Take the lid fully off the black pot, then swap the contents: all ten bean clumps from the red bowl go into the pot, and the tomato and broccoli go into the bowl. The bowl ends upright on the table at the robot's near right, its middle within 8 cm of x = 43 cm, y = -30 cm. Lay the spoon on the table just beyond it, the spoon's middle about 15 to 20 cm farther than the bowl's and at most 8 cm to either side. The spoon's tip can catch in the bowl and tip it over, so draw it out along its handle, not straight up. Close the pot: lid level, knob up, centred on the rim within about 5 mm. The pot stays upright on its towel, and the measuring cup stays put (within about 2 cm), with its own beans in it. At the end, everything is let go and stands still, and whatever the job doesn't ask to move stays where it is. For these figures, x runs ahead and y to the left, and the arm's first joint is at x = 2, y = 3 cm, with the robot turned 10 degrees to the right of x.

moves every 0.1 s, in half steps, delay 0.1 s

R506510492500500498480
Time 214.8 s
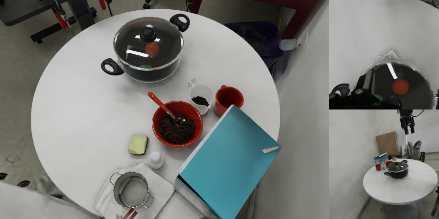C563 R460568420484598511571504570088e388460491

R512520484498500498480
R527544465496498494483
R539566447494498490494
R554594425490496488500
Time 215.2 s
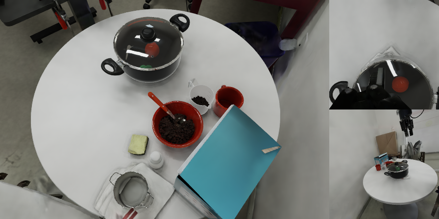C563 R462570418485598510571504570067e390461489

R562614409490494486500
R566626400488492486500
R571630390488492486500
R575630386488492486500
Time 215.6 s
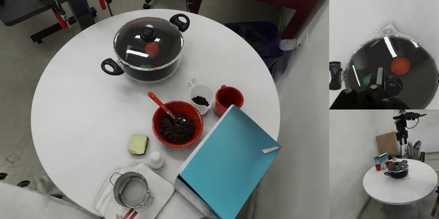C563 R471586408493600505571502571068e399463478

R577628384488492486500
R573616392488492486500
R566604402488492488500
R552576421490492492500
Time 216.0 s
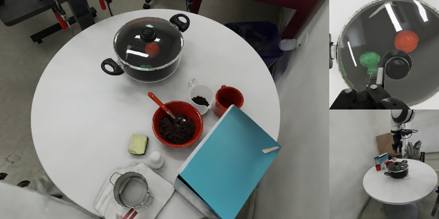C563 R480605394501600499569500572068e411471463

R540554437492494494500
R525528455494494496500
R515510468496496496500
R507498476
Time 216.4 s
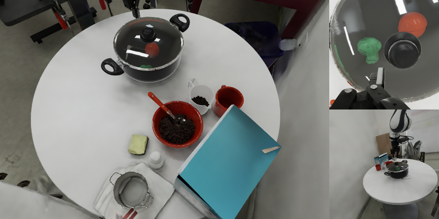C563 R486614388504600497568500573068e417477456

R504494482
R504496484
R502496488
R502498490
